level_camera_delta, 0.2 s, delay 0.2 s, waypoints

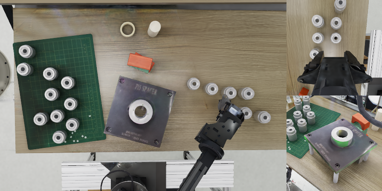R 240 757 -83, 25 97 -2, 0 -2 -100, 44. Camera 866, 5 100 -5, 100 -5 0

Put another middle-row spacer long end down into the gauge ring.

R527505492502502500500
